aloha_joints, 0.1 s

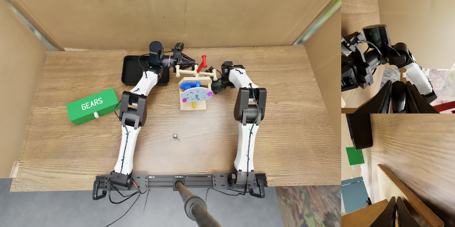R joints -1 149 115 -63 -60 -7, 470 -112 23, -3 86 -50, 3 -50 -86, 0. L joints -15 154 124 26 80 -88, 538 -68 177, -10 -100 0, 1 0 100, 17. Camera 33 34 893, 33 1 -94, -1 -100 -1
[-0.270, 2.684, 2.170, 0.460, 1.389, -1.542, 0.20, -0.021, 2.594, 2.008, -1.103, -1.047, -0.130, 0.00]

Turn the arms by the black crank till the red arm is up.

[-0.277, 2.707, 2.207, 0.457, 1.389, -1.554, 0.14, -0.010, 2.623, 1.988, -1.109, -0.974, -0.138, 0.00]
